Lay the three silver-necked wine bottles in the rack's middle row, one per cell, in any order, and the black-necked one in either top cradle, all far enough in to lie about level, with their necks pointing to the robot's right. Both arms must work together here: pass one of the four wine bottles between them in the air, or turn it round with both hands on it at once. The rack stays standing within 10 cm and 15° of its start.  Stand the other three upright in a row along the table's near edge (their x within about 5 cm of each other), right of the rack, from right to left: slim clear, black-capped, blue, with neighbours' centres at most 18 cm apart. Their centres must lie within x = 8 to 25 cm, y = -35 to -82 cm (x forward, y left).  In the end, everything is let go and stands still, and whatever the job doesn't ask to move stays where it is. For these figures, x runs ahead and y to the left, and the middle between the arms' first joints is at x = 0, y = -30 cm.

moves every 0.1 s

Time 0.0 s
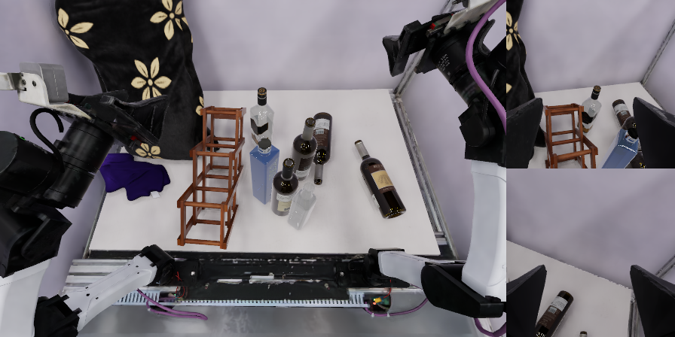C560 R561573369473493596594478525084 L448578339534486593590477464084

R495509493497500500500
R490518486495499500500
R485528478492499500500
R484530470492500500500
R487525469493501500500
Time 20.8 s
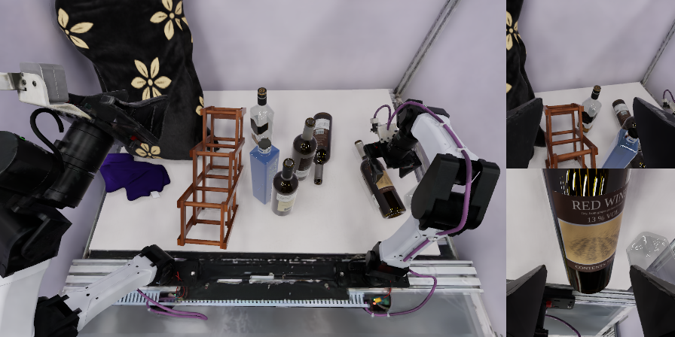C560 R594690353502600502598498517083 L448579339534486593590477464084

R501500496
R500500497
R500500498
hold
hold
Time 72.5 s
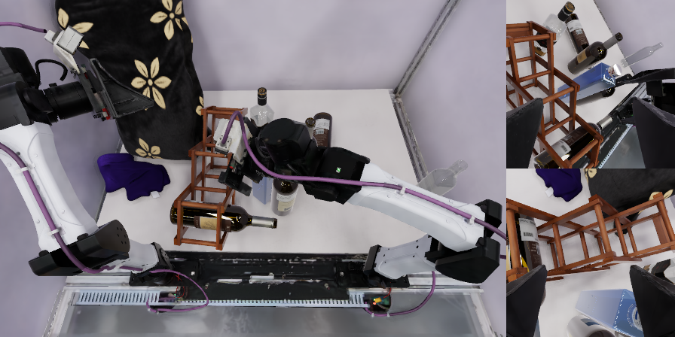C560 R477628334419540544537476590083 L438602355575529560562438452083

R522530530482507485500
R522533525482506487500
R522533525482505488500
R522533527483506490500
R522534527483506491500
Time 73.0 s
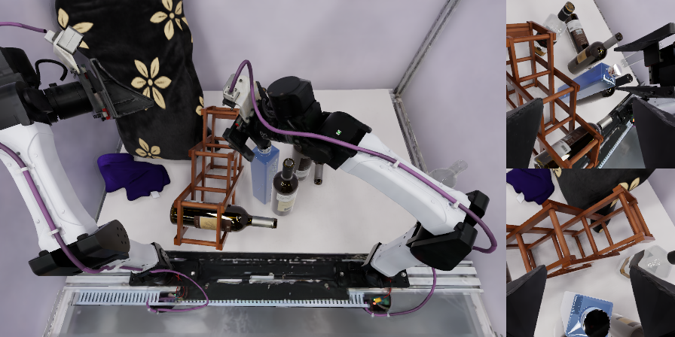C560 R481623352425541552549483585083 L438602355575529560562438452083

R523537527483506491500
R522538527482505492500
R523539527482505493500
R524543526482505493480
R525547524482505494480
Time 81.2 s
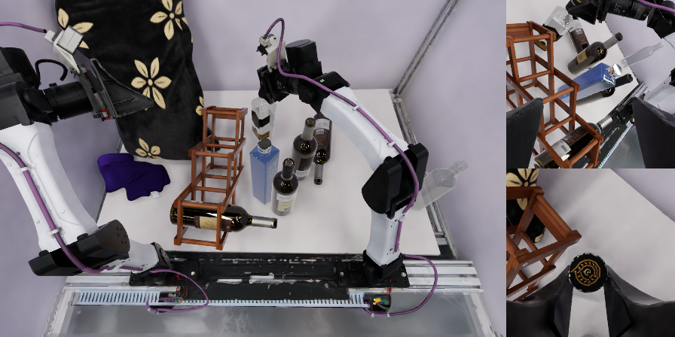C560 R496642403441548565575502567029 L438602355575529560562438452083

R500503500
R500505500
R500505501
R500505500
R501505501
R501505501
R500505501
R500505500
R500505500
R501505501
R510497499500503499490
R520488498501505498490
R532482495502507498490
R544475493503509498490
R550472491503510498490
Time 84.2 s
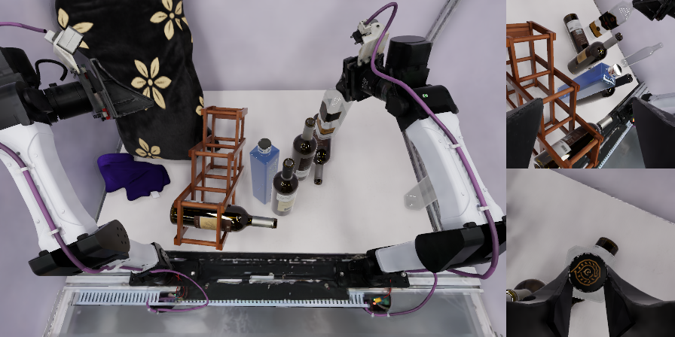C560 R548622387468541585593496537029 L438602355575529560562438452083

R523516479494504501490
R524520479494504501490
R529524473493505501490
R524520479494505501490
R523517478494505501490
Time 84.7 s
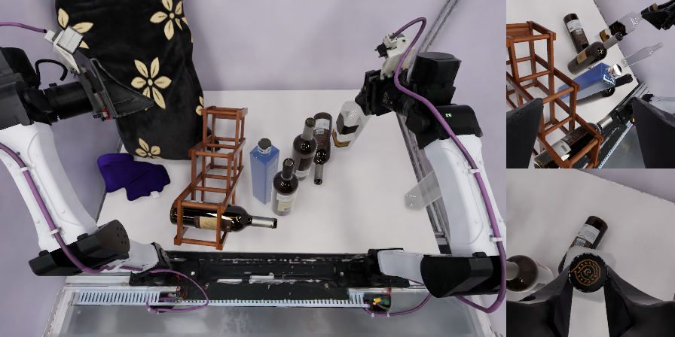C560 R559624378474543586595498530029 L438602355575529560562438452083

R522519478494504501490
R528525474493505502490
R522525480492504501490
R522526478492504501490
R521526478492504501490
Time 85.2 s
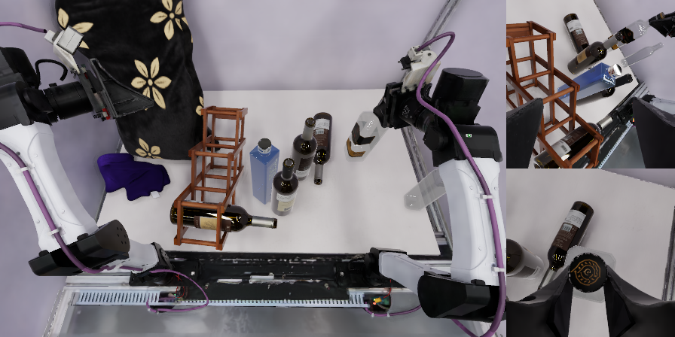C560 R569626369481544588598499522029 L438602355575529560562438452083

R525530473492505502490
R520527479492504502490
R520527478492504502490
R519528478492503503490
R523533473491504504490
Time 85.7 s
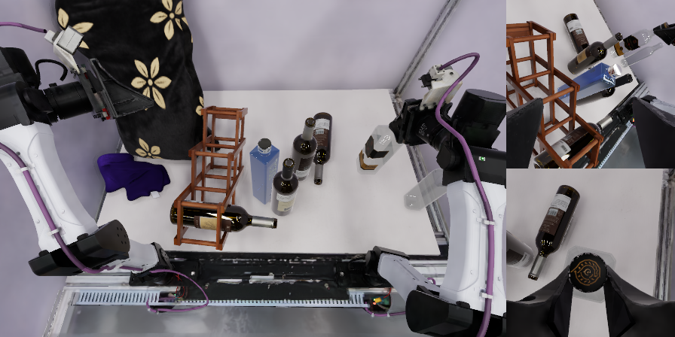C560 R580630360489545589599500512029 L438602355575529560562438452083

R518530479491503503490
R517530478491503503490
R516531478492503504490
R521536474492504505490
R516532479492503504490
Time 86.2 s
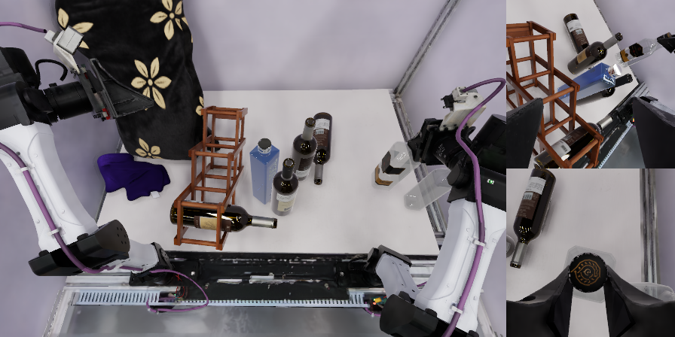C560 R591635349501546589600499500029 L438602355575529560562438452083

R513533483492502504490
R510532487493500504490
R510535487493501505490
R509531490493501505490
R502530496494499505490
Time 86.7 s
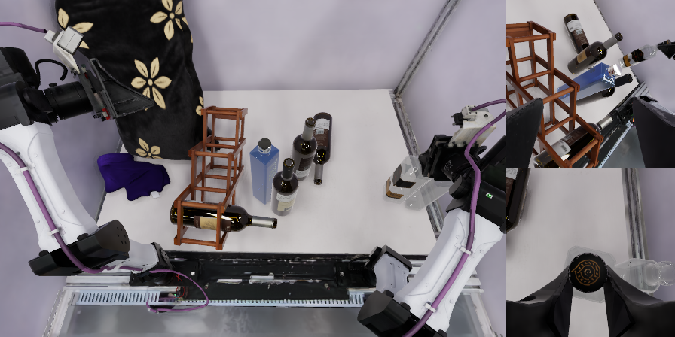C560 R597640343509548587600496492029 L438602355575529560562438452083

R497531500495496506490
R495532502495496507490
R497528503496497506490
R498519505497497505490
R499514505498497504490
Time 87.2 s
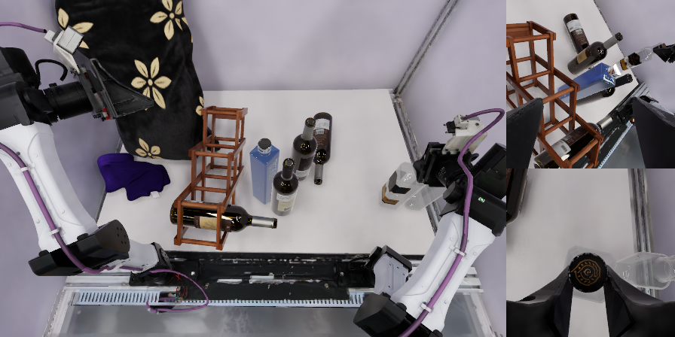C560 R596646342507549587600498493029 L438602355575529560562438452083

R499512505498497504490
R498513505497497505490
R498517504497497505490
R498521504496497506490
R498522503496498505490
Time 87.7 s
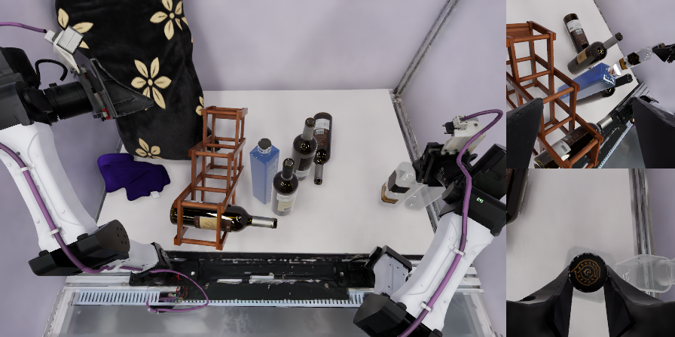C560 R596647343506549587600498494029 L438602355575529560562438452083

R499520503497498505490
R499518503498498504490
R499515503498498503490
R499511502498499503490
R498508502498499503490
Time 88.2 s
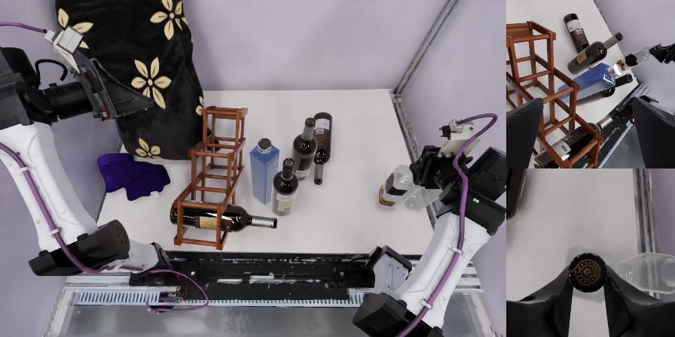C560 R596650343505550586600499494029 L438602355575529560562438452083

R498508502498499503490
R498509502498499503490
R499509501498499503490
R499509501498499503490
R499507501498499503490
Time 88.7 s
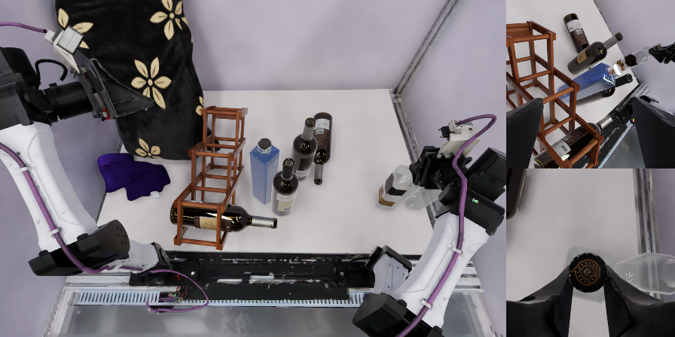C560 R596651343505550586600499495029 L438602355575529560562438452083

R498505501498499503490
R498504501
R498503500
R499503499
R499502499
R499503499
R499502498
R500502498
R500503498
R499502498
R499502498
R499502498
R499502498499500501535
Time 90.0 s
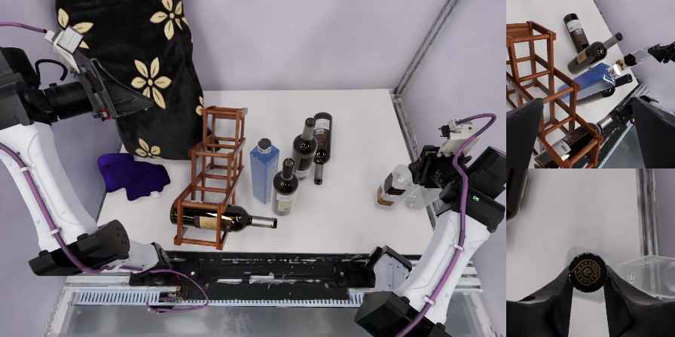C560 R596652344504550586600500496029 L438602355575529560562438452083

R499502498499500501535
R498502498499500501533
R499503498
R500503498
R500503498
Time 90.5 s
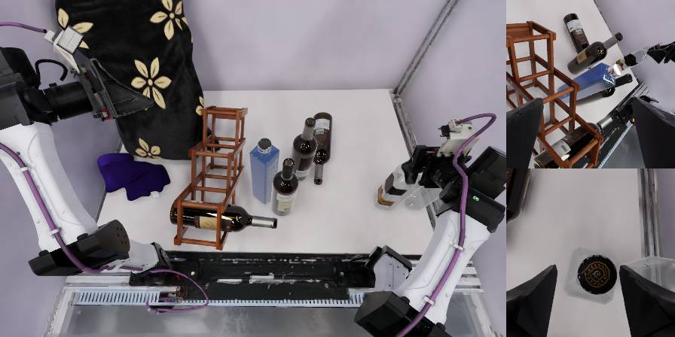C560 R596652344503550586600501496063 L438602355575529560562438452083

R500503498
R500503498
R501502498
R501498489
R500493479
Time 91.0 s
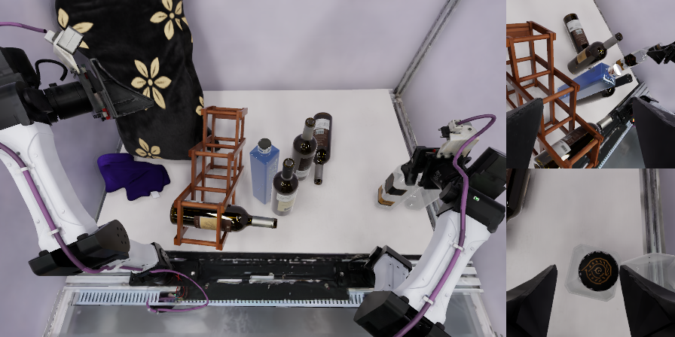C560 R596652343503552586600502495063 L438602355575529560562438452083

R497486467499499500500
R491481461500496499500
R487487471500494500500
R468499483500487502500
R452508494499482505500
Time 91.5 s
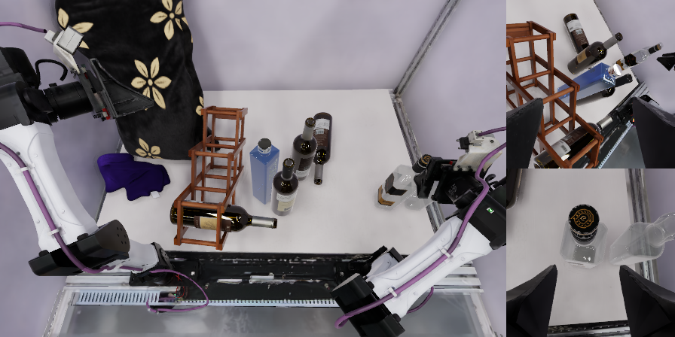C560 R596646332507551586600500492063 L438602355575529560562438452083

R444509498500480505500
R444511502501480506500
R447516504501481507500
R455517507501484508500
R461517510501487508500
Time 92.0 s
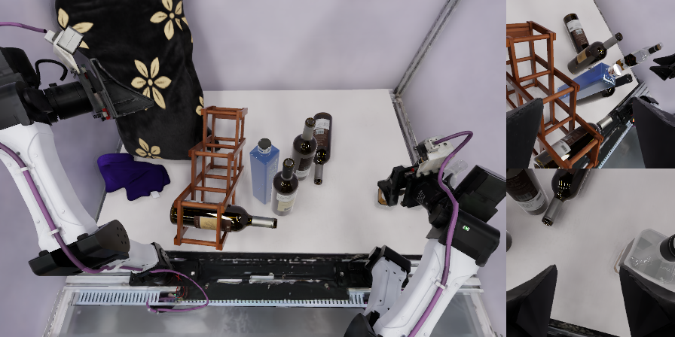C560 R574648331478548585597504523063 L438602355575529560562438452083

R464514511503489506500
R468511512504491505500
R468510511506491505500
R468509511507492505500
R468509510508493505500
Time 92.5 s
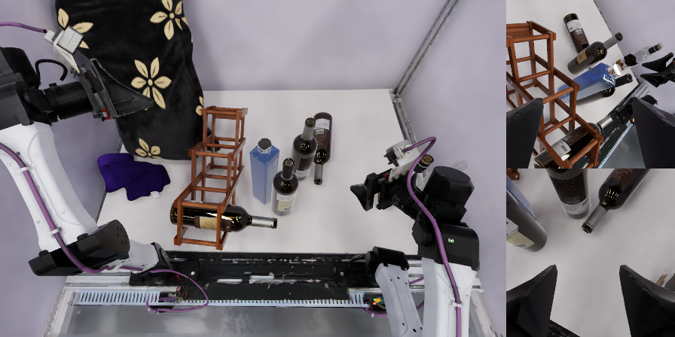C560 R557653331456543579589509544063 L438602355575529560562438452083

R465508507509492505500
R466506507510493505500
R468506507510494505500
R466505507511495506521
R465505506511495506521
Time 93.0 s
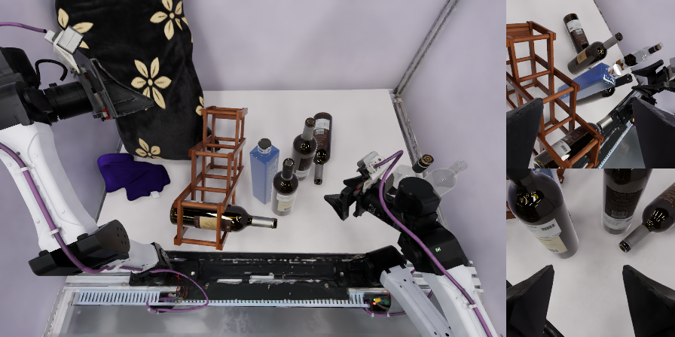C560 R540658328439535571577509563076 L438602355575529560562438452083

R465503506512495507515
R469501507512497507500
R474499510511500507500
R478497509511501507500
R481497510509501506500
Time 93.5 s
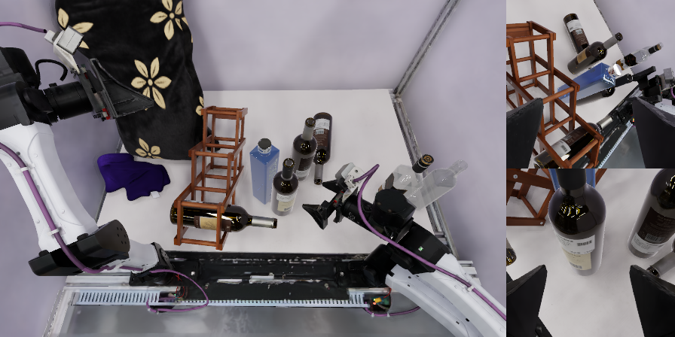C560 R528661326428525565569506573083 L438602355575529560562438452083

R486499510507502505500
R488500510506502504500
R490501508505502504500
R490501507505501504500
R491502506504501503500
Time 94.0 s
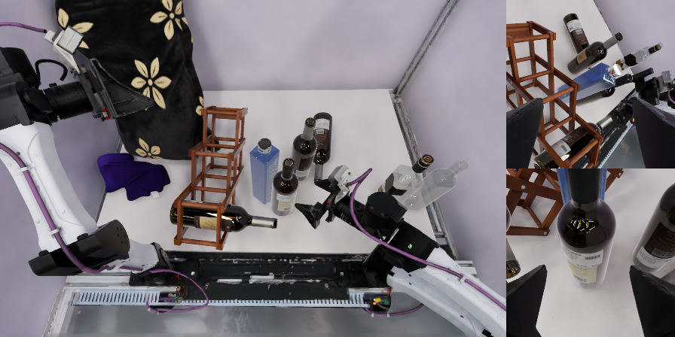C560 R524661327426519565567505574083 L438602355575529560562438452083

R491503506504501503500
R490503505504501503500
R493504505503501502500
R496502505503502502500
R499501505503503502500
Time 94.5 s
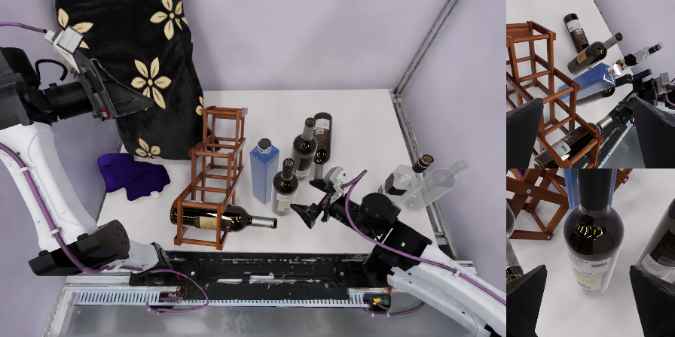C560 R521662327425517564565504576083 L438602355575529560562438452083

R500501505502503501500
R500503504502502501500
R501503504
R500503503
R501502503
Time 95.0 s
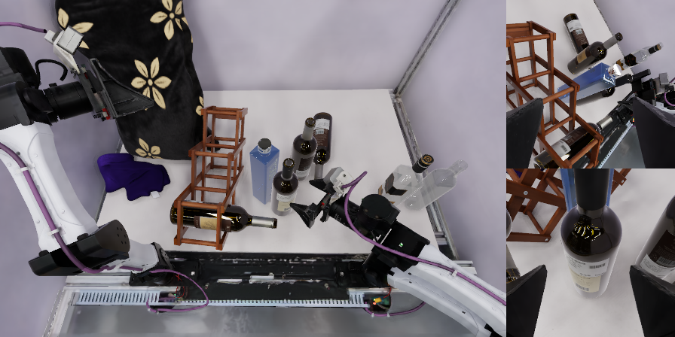C560 R521662327426516565566504575083 L438602355575529560562438452083

hold
hold
hold
R500502500
R500502500
hold
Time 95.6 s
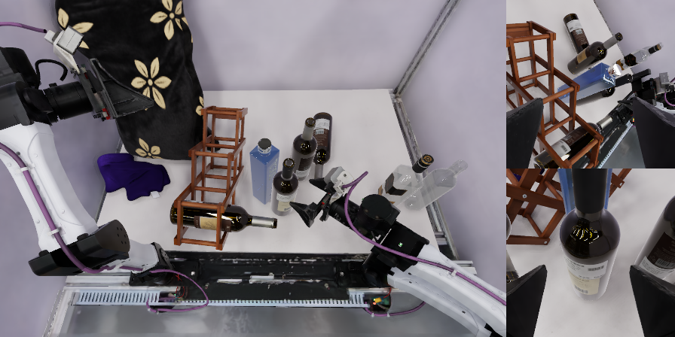C560 R521662328426514566567504574083 L438602355575529560562438452083

hold
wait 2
R494504506
R487507512500501499500
R481510517
R479509519
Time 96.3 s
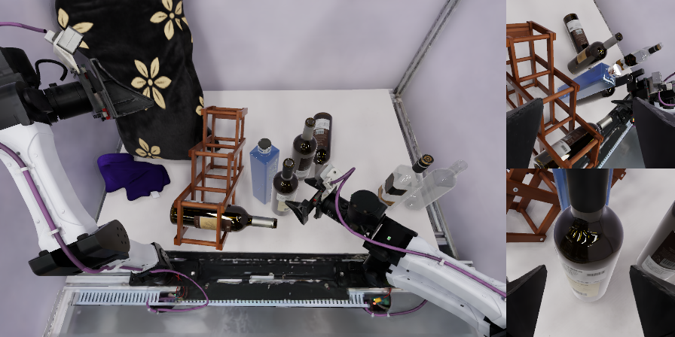C560 R517667331427520566568504574083 L438602355575529560562438452083

R479501518504500503500
R480495518506499505500
R480492516507499506500
R481490515507499506500
R487489510506499505500
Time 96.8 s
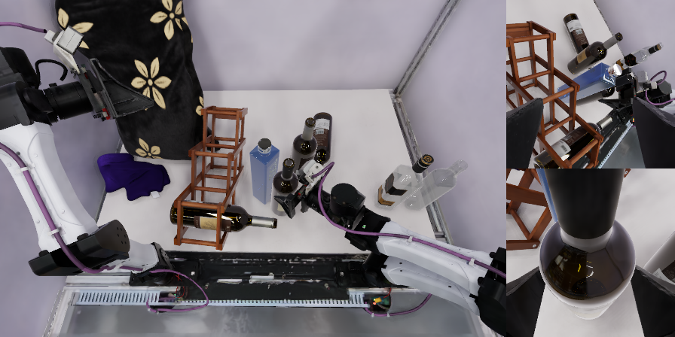C560 R510673337428521566568504573083 L438602355575529560562438452083

R492486506505499505500
R495484502505499504500
R497486501504499503500
R497489501503499502500
R498490501503499502500
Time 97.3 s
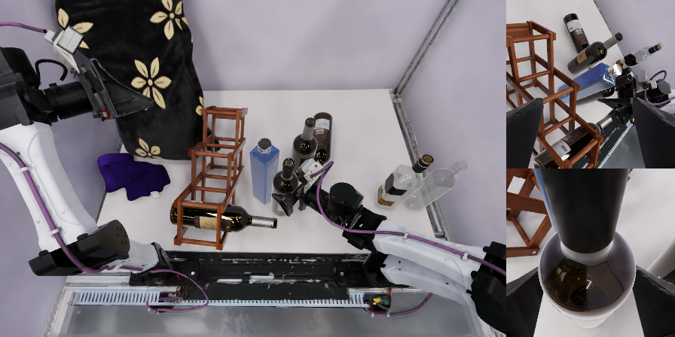C560 R509672338427518566568503574083 L438602355575529560562438452083

R498491500503499502500
R498492500
R498493500501499502460
R498495500501500501460
R499496500500500501460
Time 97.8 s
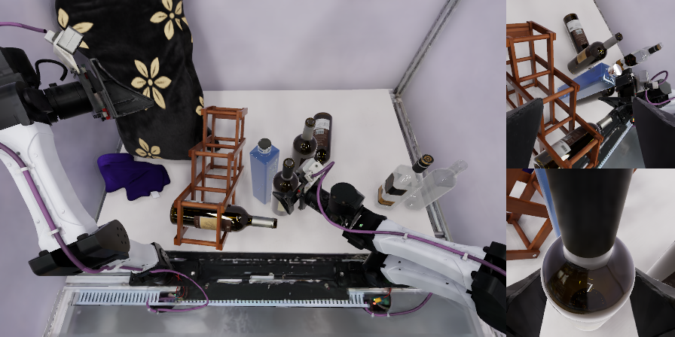C560 R509671339427517566567503574074 L438602355575529560562438452083

R499496500500500501460
R499496500500500501460
R499496500
R499496500
R502485497
R504475494
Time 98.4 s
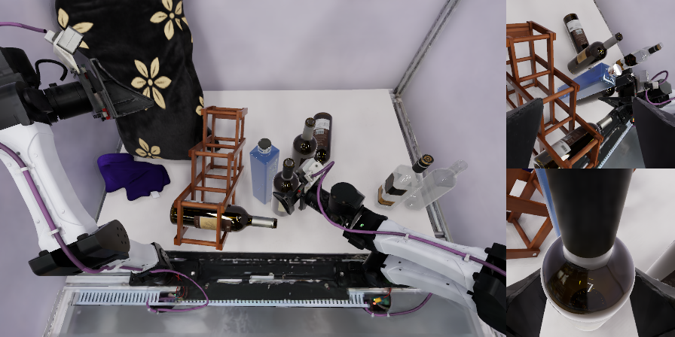C560 R510671338427518566567502574074 L438602355575529560562438452083

R506468493
R506461494503500503490
R502465498504500505490
R499472501504500505490
R497479503504500505490
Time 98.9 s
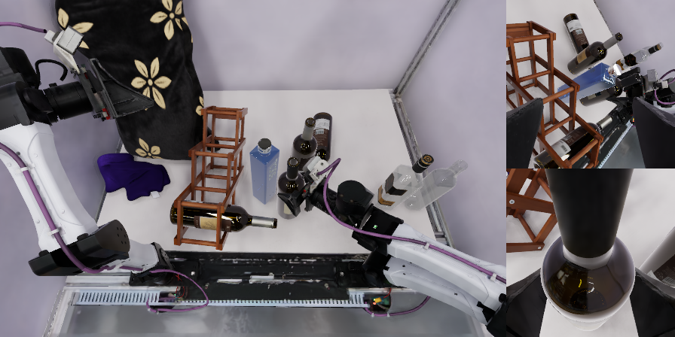C560 R512666335427522565567502574074 L438602355575529560562438452083

R496480504504500505490
R495477505505501507490
R495474505506500508490
R495474505506500508490
R495476505506500507490
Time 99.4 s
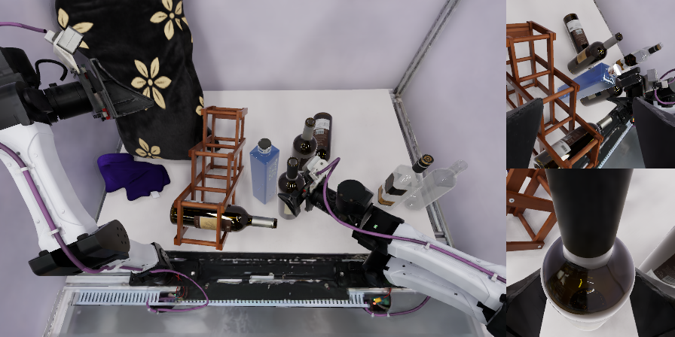C560 R512665335427522565567502574074 L438602355575529560562438452083

R496481504505501506490
R498487503503501505490
R499494501502500503490
hold
hold
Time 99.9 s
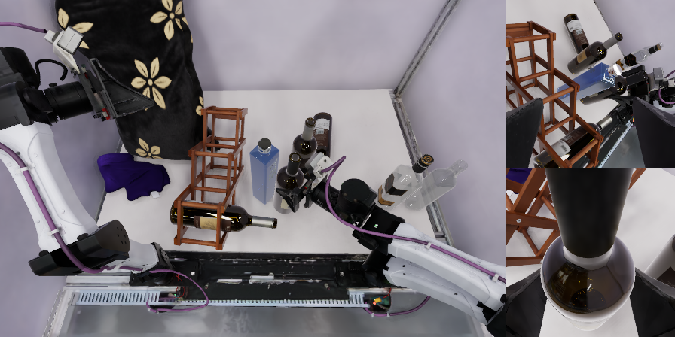C560 R511660336426514566567502574074 L438602355575529560562438452083

R501504500
R501505500
R501505500
R501505499
R500505499
R500505499
R501505499
R501505500
R509499493496501498490 L510502493503502502500
R516493486494502498490 L520503486506504503500
R525484479492503498490 L530505478509506505500
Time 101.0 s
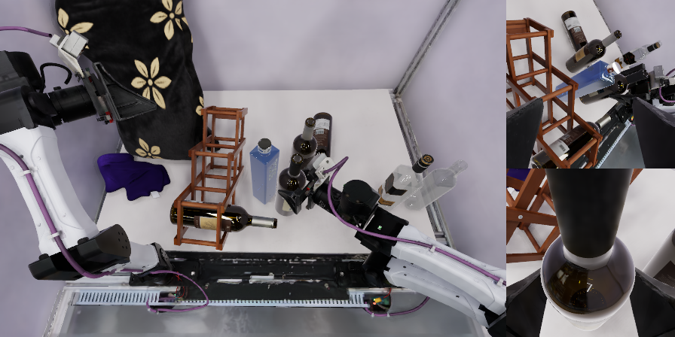C560 R513659334426516566567504574074 L440604353576529558561437451083

R530475476491504499490 L537502473514508507500
R530474479491505499490 L534500476515507507500
R527474481489506499490 L531503480516506507500
R524478483487506499490 L529505484515505506500
R522479485486506499490 L529507486514505506500
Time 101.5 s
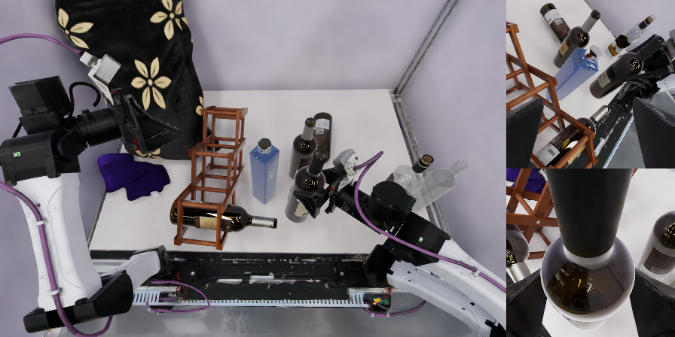C560 R522645327428517567569513571074 L456606340582526551556450434083

R514473490487506502490 L530505485516505505500
R507466494489506505490 L530505484517505505500
R501463499490507507490 L528506486517504504500
R491463502490506510490 L528505487517503503500
R483467504489506512490 L527505489518502502500
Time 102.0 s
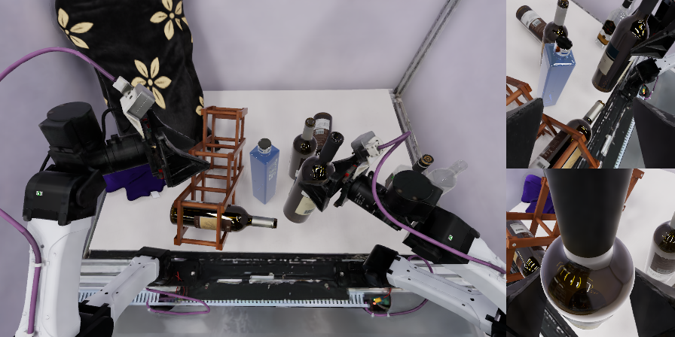C560 R522629325429516569570526566074 L469611327588522541547465419083

R481470505490506513490 L526505490518502501500
R476467505491506515490 L524505495517501501500
R474461506492507518490 L523503499517499500500
R473457507494507520490 L521502501516499500500
R475455507495507520490 L517501505515497499500
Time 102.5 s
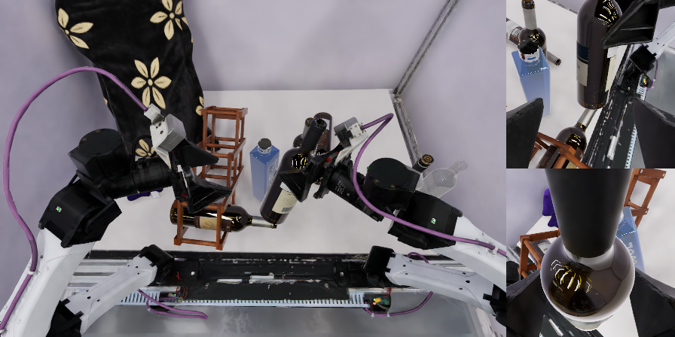C560 R510623326430516569568542560074 L480616318592520533537477410083

R479459507496507519490 L512498509514496498500
R483464506497507517490 L510496511513495498500
R486469505497506515490 L508495510512496498500
R490472504498505512490 L506493509510496498500
R492474504498504511490 L503494509509496498500
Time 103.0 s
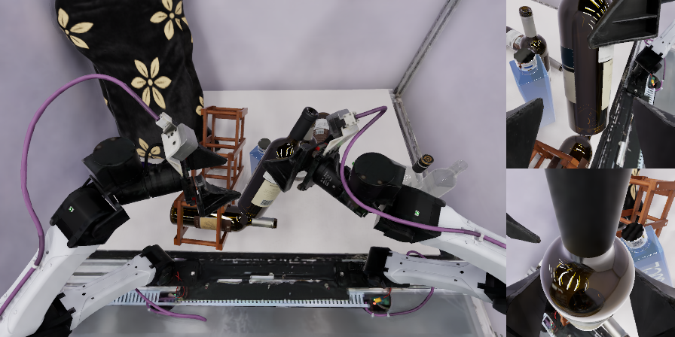C560 R503616328431510572565553555074 L484617319592518534536484408083

R494475502499504510490 L502493508507496498500
R494476501499503510490 L501493507506497498500
R493477501499503509490 L501493507506497498500
R493478501499503509490 L501493506506498498500
R494478502499503509490 L501493506506498498500
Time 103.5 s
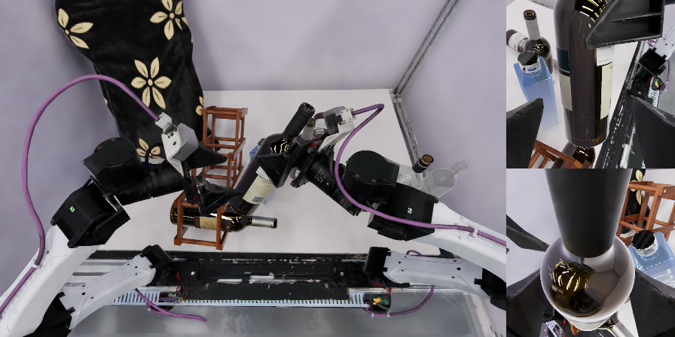C560 R499614329432508573563557553074 L484617320592517535538486408083

R496480501499502508490 L501494505505498498500
R499481501500502507490 L501497503503499499500
R501481500500502506490 L500498502
R501482500500502506490
R501483500500502505490
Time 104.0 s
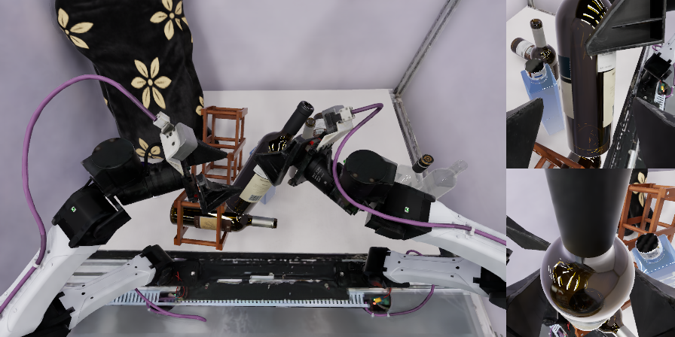C560 R499612329432507573562558552074 L484615321592514537539489408083

R501484499500501505490
R501486499500501504490
R501492499500501503490
R500497500
hold
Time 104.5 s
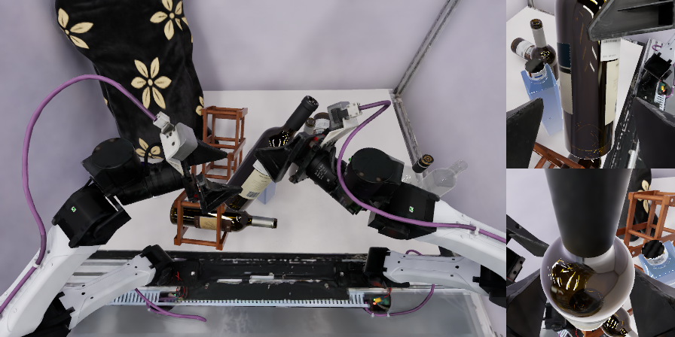C560 R499608329433504574560561551074 L484615321592514537539489408083

hold
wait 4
L508505502
L515510505
L522515508
L524517510
